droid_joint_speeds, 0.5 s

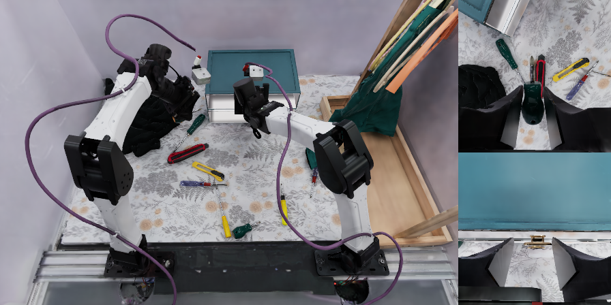R joints 35 123 94 -6 31 20, 514 -35 128, 88 -2 -48, -2 -100 0, 61. L joints -12 111 109 -63 26 44, 418 167 198, 28 -50 -82, -87 -49 0, 29. Camera -129 20 853, 52 2 -85, 0 -100 -3

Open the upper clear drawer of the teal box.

[0.00, 0.00, 0.00, 0.00, 0.00, 0.00, 0.27, 0.00, 0.00, -0.01, 0.01, 0.00, 0.01, 1.00]
